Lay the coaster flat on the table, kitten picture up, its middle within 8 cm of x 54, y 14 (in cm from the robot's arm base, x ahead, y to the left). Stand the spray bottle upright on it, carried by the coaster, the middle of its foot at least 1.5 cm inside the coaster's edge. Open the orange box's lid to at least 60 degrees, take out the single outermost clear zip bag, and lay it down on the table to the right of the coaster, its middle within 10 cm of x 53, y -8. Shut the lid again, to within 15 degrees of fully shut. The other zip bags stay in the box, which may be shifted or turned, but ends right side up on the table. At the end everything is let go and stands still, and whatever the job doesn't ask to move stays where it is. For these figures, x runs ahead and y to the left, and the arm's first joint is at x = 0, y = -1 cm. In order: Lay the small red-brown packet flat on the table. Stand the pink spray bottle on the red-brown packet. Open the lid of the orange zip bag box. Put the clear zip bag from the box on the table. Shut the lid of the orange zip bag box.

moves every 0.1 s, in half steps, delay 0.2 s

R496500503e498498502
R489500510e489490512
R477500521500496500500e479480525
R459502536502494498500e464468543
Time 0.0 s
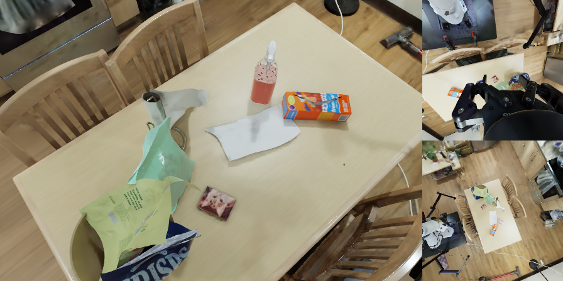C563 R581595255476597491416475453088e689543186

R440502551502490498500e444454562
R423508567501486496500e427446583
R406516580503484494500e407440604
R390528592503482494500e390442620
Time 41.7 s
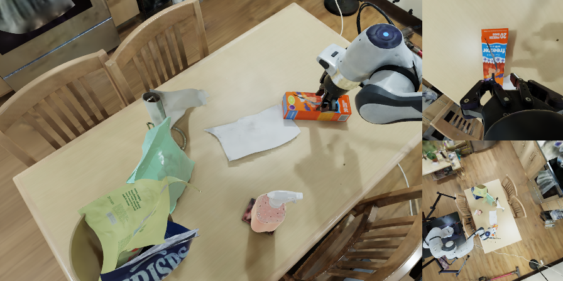C563 R588704388494598518494517402044e657585295

R503532510500500502469
R502532512502500502478
R500534514502500502488
R498530514
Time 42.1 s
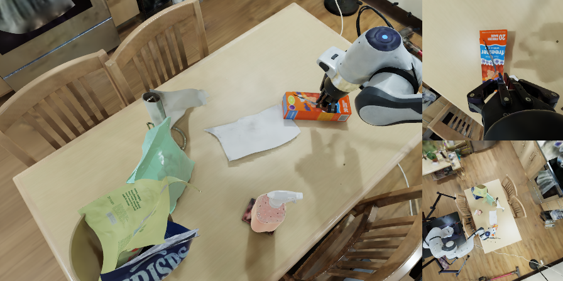C563 R589706388495598517494516402008e657586295

R494532517
R494532517
R493530519
R493532519
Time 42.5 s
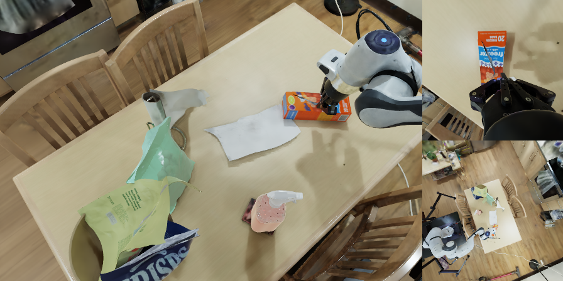C563 R590708387495599516494516401000e658587296

R493534521
R491530521
R491532521
R491534521
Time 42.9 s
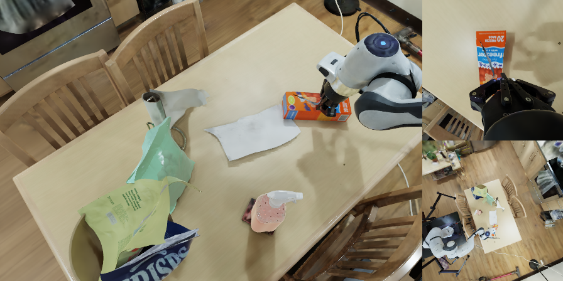C563 R590710387495599516494516401000e658588296

R491532521
R489534522
R489534522
R489532522
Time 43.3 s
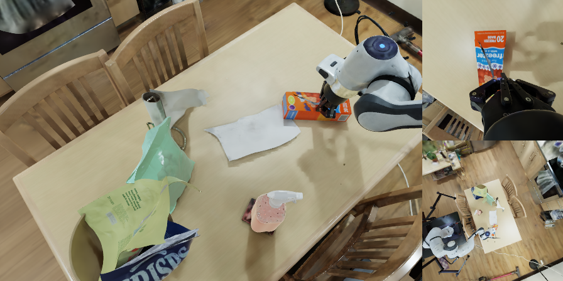C563 R590712387494599516494516401000e658590296

R489532522
R489534522
R489534522
R489540522
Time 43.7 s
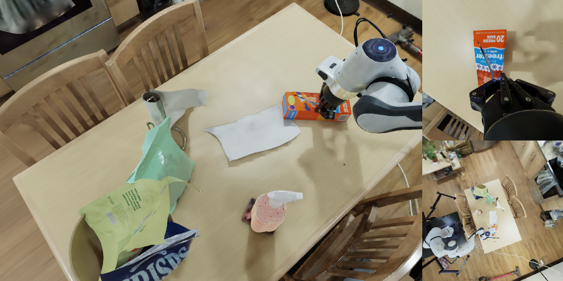C563 R590714387494599516493515401000e658591297

R500500500500500500500
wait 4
R493504507502502500500
R486506514
R487504522
R488504528
R489506534
R491510536
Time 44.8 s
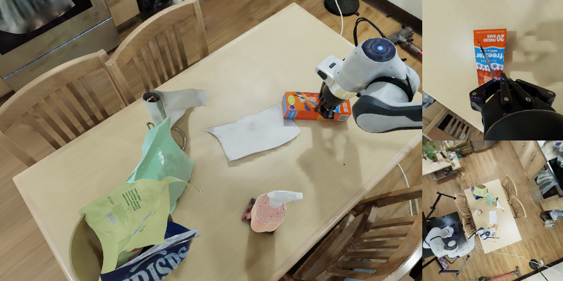C563 R590713387494598516493516402000e657591297

R493514535
R491518536
R491516536500500502500
R491516534
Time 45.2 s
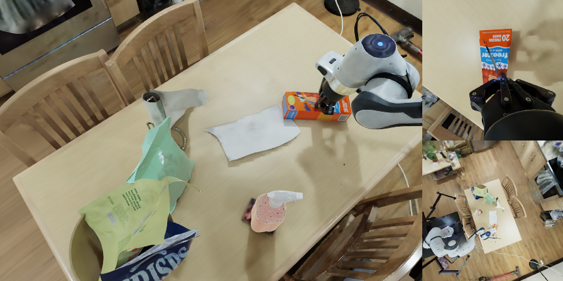C563 R590712391495598518492518402000e657592297

R491510534502498502500
R491506534505498503500
R491502540509498505500
R490502546511498505500
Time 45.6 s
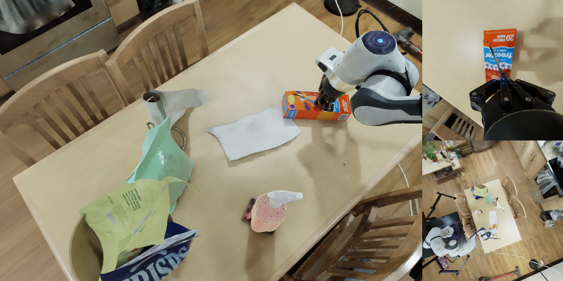C563 R590711394494598519491519402000e656593297

R493506551515498506500
R494510555515498506500
R496516561517498504500
R494522561517498504500
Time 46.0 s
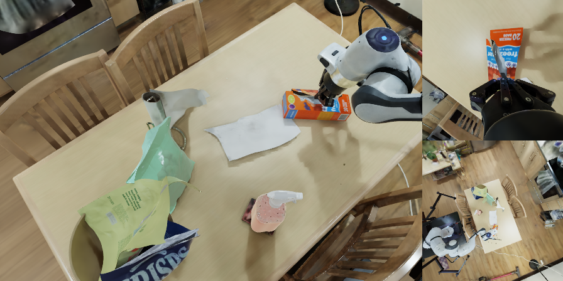C563 R590709398492597523490523403000e656594297

R493524551512498502500
R491526548510498501500
R492524546510498501500
R492522546510498501500
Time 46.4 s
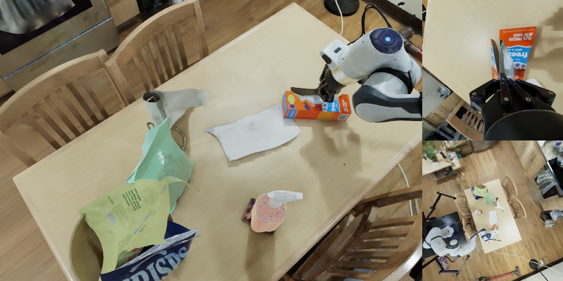C563 R591709403490595529489527404000e656596298

R494522541508498501500
R493524539508496499500
R493524539508496499500
R493526539508496499500
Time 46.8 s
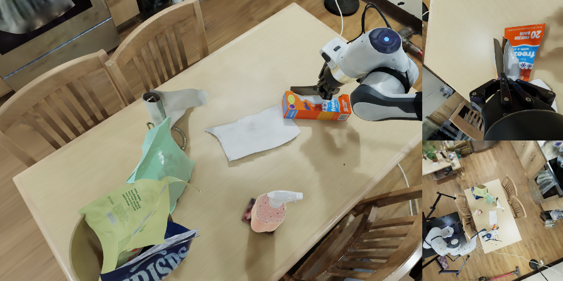C563 R591710407489595531488529405000e655599298

R495526537508496499500
R496524531508496499500
R495522525506496499500
R497520521506496499500
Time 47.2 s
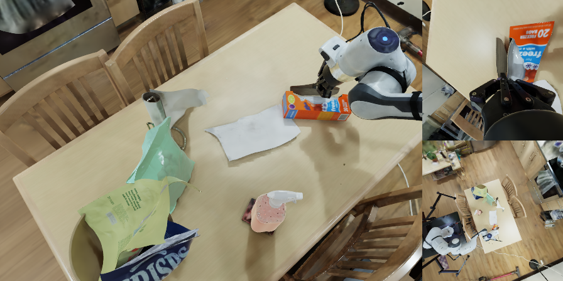C563 R590711409489594532488531406000e654601298

R497518521506496499500
R497518519506496497500
R496516517
R496510515
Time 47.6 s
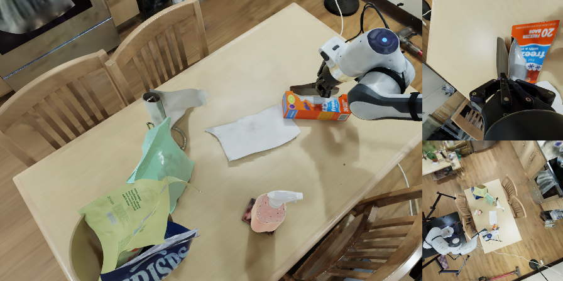C563 R590712410489594533488532406000e654603299

R500502512
R501498508
R505496503
R504496499
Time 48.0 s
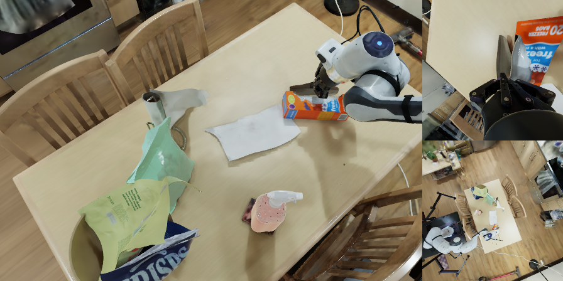C563 R589714412489593535490534406000e652606299

R501498496
R501500496
R501500496
R501500496
R501500496
R501500496
R501500496
R501500496
R501500496
R501500496
R501500496
R501498496
R502498498
R502496498
R502496498
R505490475488498502533
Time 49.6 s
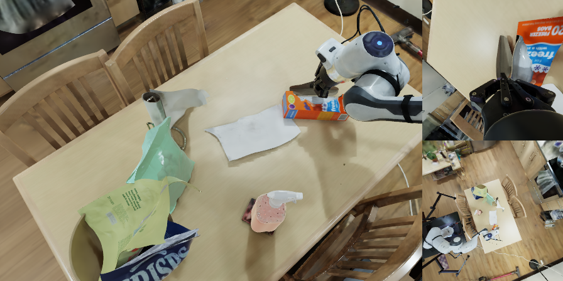C563 R590714412489593535490534406000e652606299

R508484454478498503533
R507482447474496504529
R505490447474496504521
R499500450476494503513
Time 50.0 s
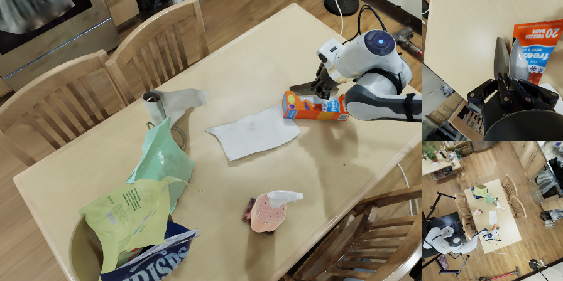C563 R591714410489595531490530405016e653605299

R496510456478496503500
R494514469484496504500
R492516483489498506500
R491516491493498505500
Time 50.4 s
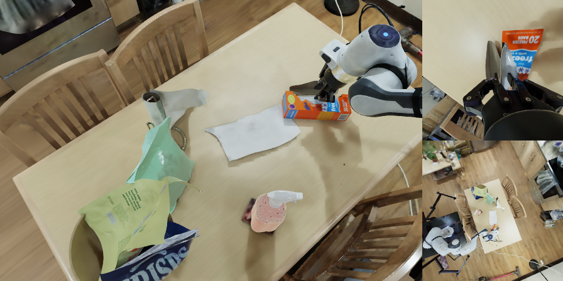C563 R592714404489597522491521403033e656603299

R489520495495498505500
R490524497495498505500
R490526499495500505500
R490520503497500505500
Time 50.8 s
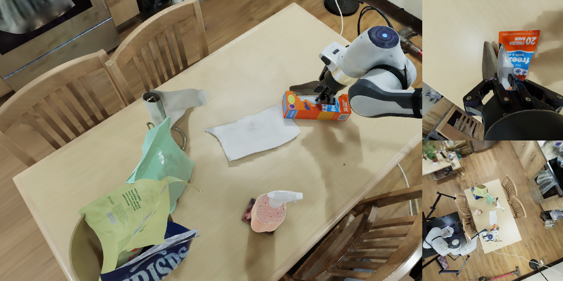C563 R592716403489597520492519402033e656603299

R491516505497500505500
R491514505497500505500
R491514505497500505500
R491514505497500505500
R491514505497500505500
R489514506497500505500
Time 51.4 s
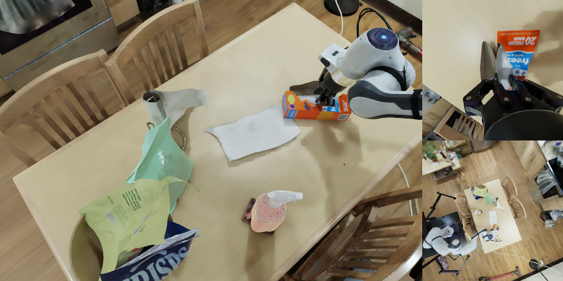C563 R592717402489598519492518402033e656604299

R488510502
R490508499
R492504497
R494502497
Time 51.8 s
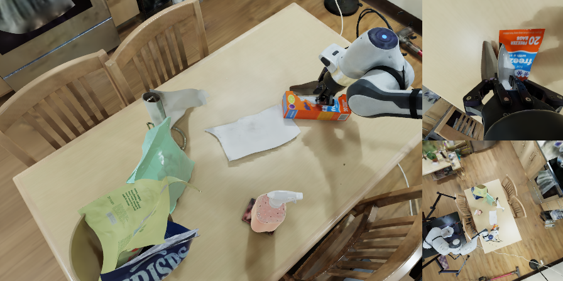C563 R592718403487597518492517402033e656606299

R495502495
R497502494
R499500496
hold
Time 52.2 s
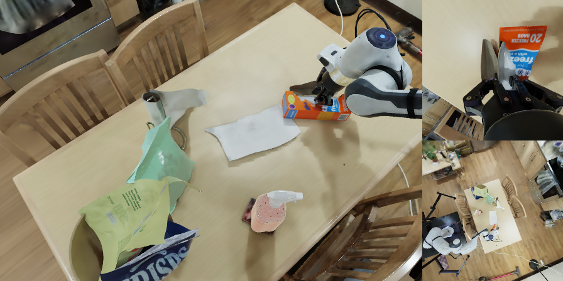C563 R591718403487598518492517402033e655607299

hold
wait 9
R502500498500500500467
R502500498500500500467
R502498498500500500470
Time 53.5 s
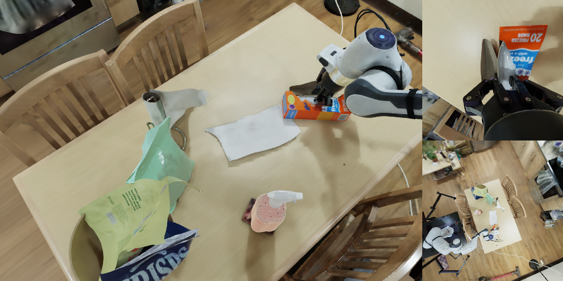C563 R591719403487598518492517402031e655607299

R505496503500502500479
R505494505502502500488
R505496505
R503494506
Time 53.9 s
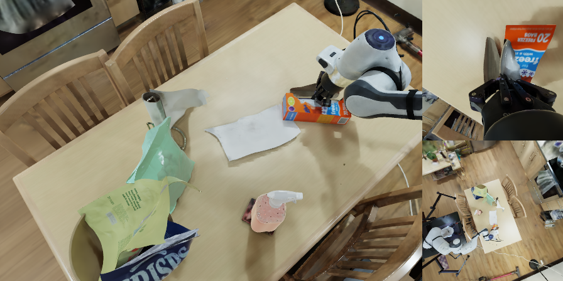C563 R591719402487598517493516402002e655607299

R503494506
R503494506
R501494506
R501494506
R501494504
R501496504
R501480510
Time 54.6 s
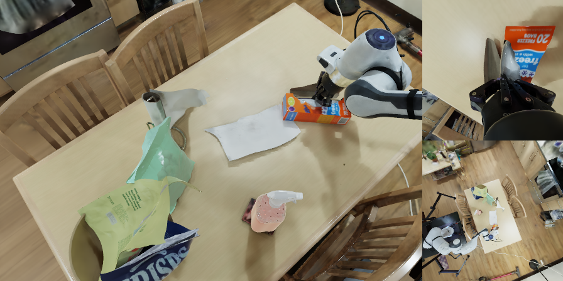C563 R591719402487598517492516402000e656607299

R502466518
R501452522
R501442522
R500432516
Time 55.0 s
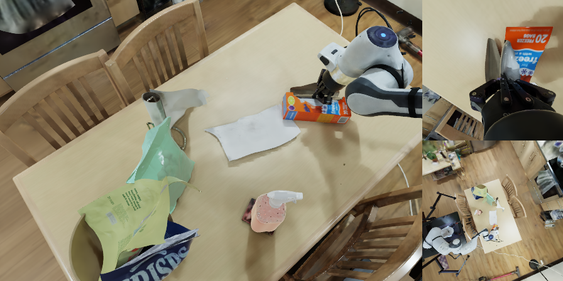C563 R591716404487597518492518402000e656605299

R499422508
R500416502
R499412496494496501500
R501440490494496501500
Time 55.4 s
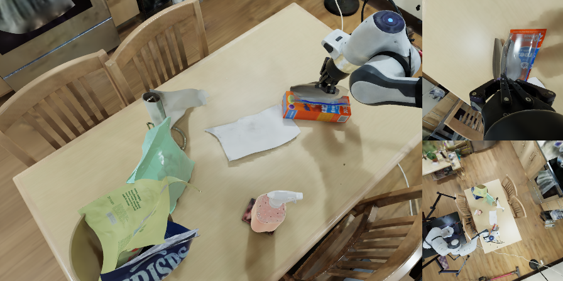C563 R591706408488597521491520402000e656601298

R502468484492496501500
R501492482492494501500
R499504482492494501500
R498506484494494501500
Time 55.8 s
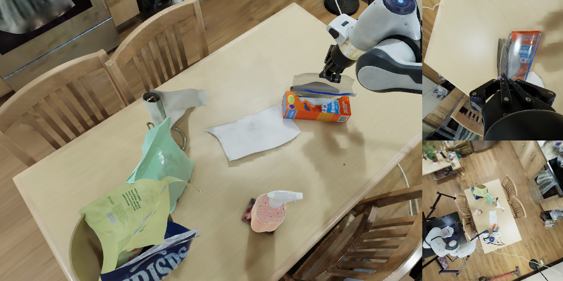C563 R592696409488597521490520402000e657595298

R496504486494496503500
R497500490496496503500
R497500494
hold
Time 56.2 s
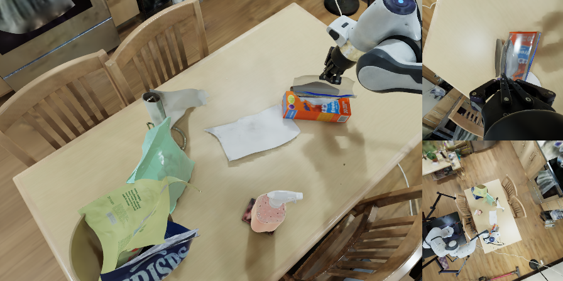C563 R592697407488597519491518402000e657595298

hold
hold
hold
hold
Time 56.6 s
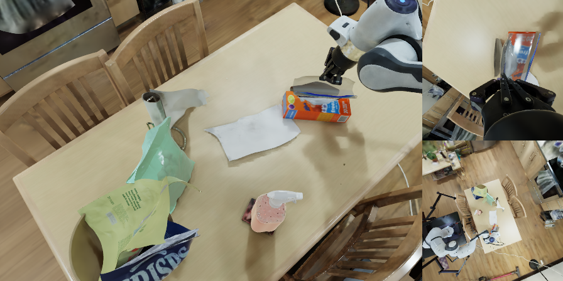C563 R591697407487598518492517402000e658595297

hold
R496502472496500501500
R492504443492500499500
R490504417490500499500
R496500428492502499500
R497496422492504499500
R498494415492504499500
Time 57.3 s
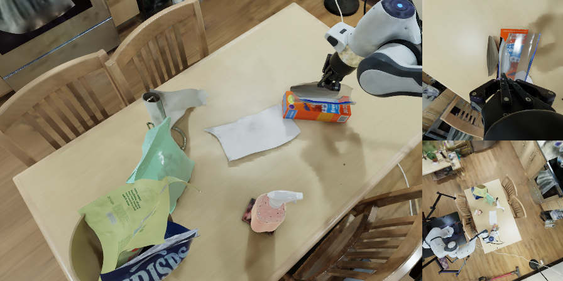C563 R589698400486598513494513401000e659593297

R495496406492504501500
R498494426496504501500
R497494422496504501500
R495494418494504501500
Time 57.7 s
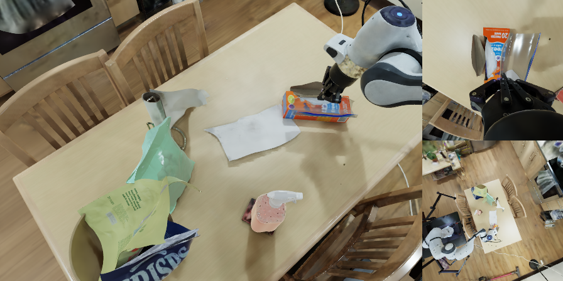C563 R588699388486599507494507400000e662587295

R491494408492504501500
R494492428496506501500
R494490428496506501500
R493490422496506501500
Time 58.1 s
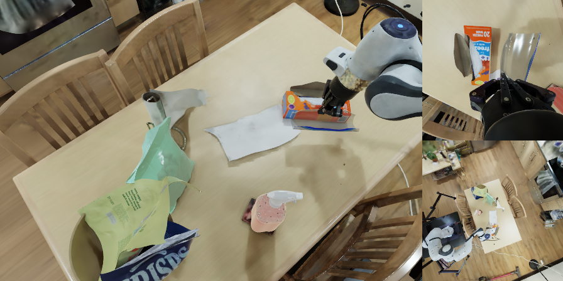C563 R586701375486599502495501400000e665582294

R492492412494504503500
R495490432
R494490430496504503500e499454478
R492490426496506501500e497454476
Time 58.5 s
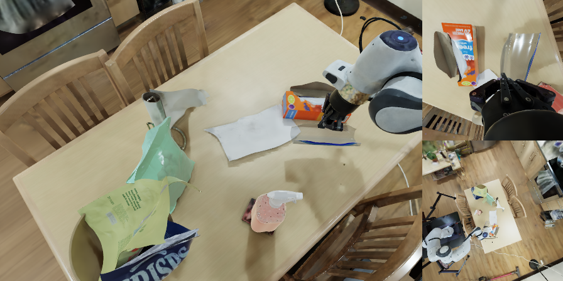C563 R585701363486599497495496400000e667578292

R490490417494504501500
R493490438
R493496438498504500500
R493504434498506500500
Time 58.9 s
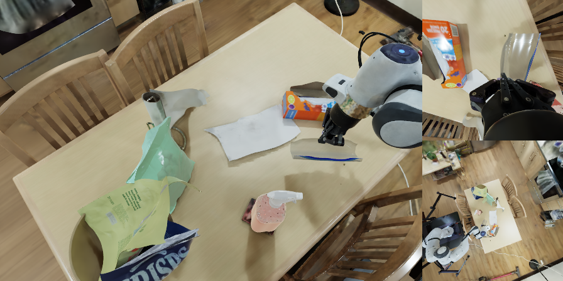C563 R583702351486599492495491401000e667574290

R488512429496506503500
R487530437496506503500
R490540455
R492546473
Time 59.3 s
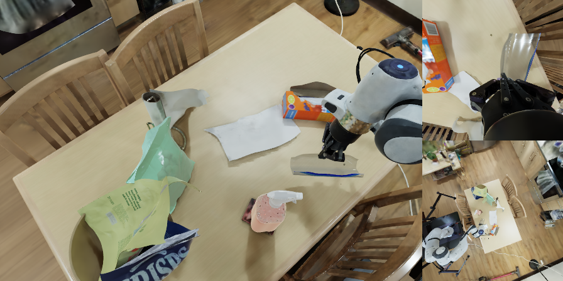C563 R582705339486598487495486401000e668572289

R490540489504504501500
R488542502506504501500
R486540512506502501500
R484538518508502501500
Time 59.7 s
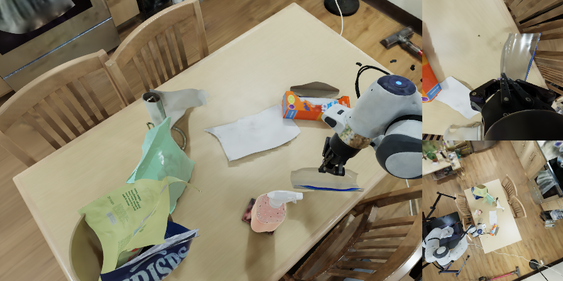C563 R583711331486598484494483402000e667573289

R483536521508502501500e472522514
R481532525508502501500
R482530527508502501500
R480528527508502501500
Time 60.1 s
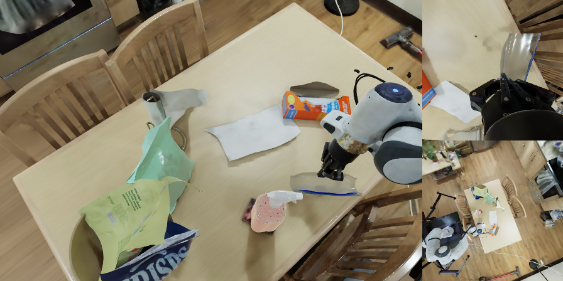C563 R584715330485598483494482402000e667575290

R482528527508502501500
R482526527508502501500
R482520527508502501500
R482514527508502501500
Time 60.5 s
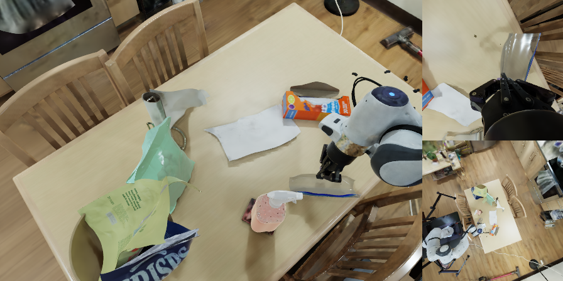C563 R583718330486598483494482402000e665577291

R482512527508502501500
R484510527510502501500
R484510527510502501500
R485508520508502501500
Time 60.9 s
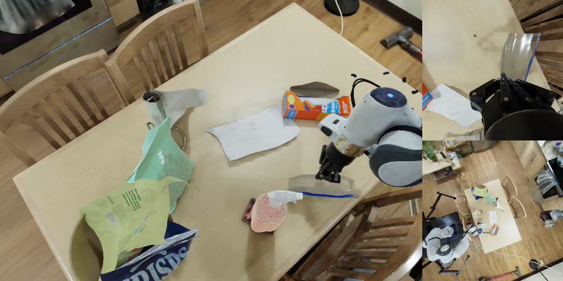C563 R583719330485598483494482402000e665578292

R490506514
R495504507
R501502504
hold
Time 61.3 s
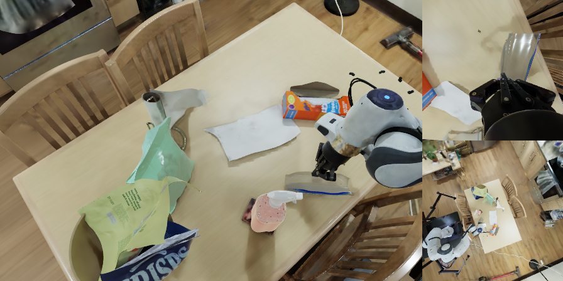C563 R581720333485598487493486401000e663578292

hold
hold
hold
hold
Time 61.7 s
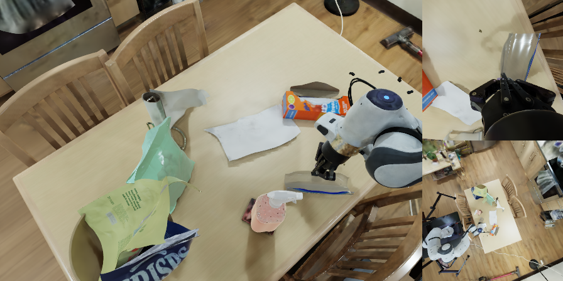C563 R581721333485598488493486401000e663579292

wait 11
R502498498498500500518
R500498498498498500518
R500498498498498500514
R498498498498498500506
hold
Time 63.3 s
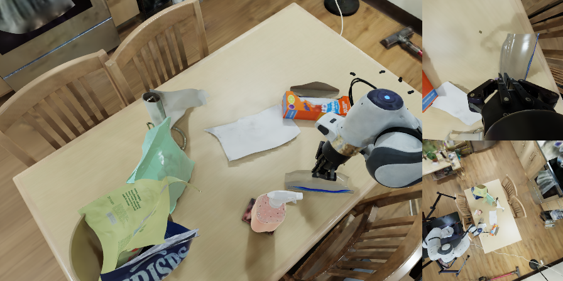C563 R581721333485598488493486401015e663579292

hold
hold
hold
hold
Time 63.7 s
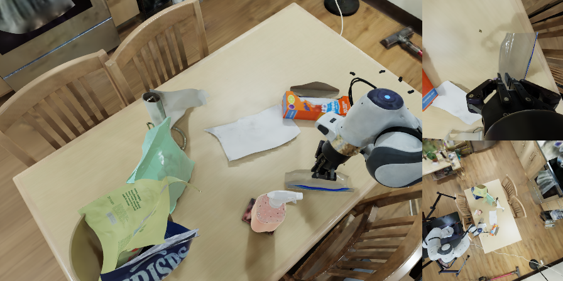C563 R581720333485598487493486401017e663579292

hold
hold
R498464500
R498426500
